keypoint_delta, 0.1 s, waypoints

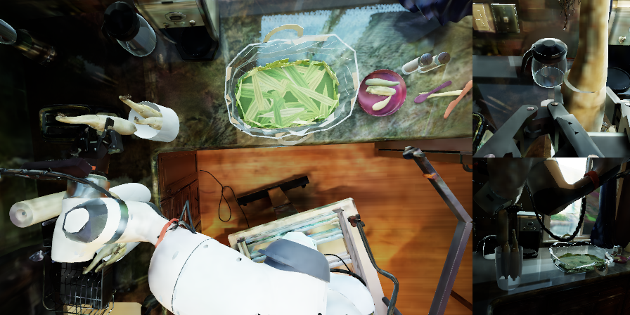R -417 522 61, -9 41 91, 100 0 10, 42. Camera 1066, -7 100 -6, 100 7 0

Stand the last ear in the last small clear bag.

R499491509546499504467498496
